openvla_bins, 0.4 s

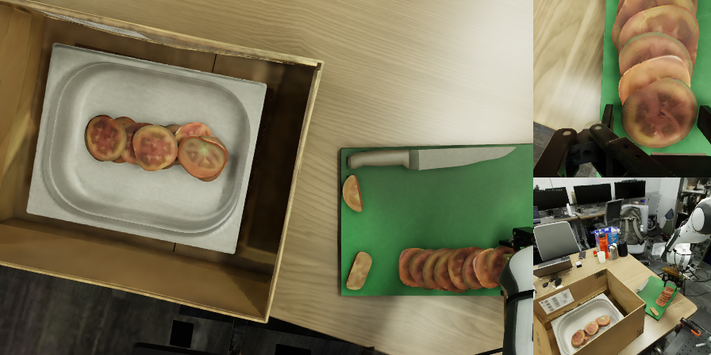R 383 144 1228, -26 -8 96, -6 -99 -10, 75. Camera 1256, -6 12 -99

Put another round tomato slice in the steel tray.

128 128 128 128 128 128 229
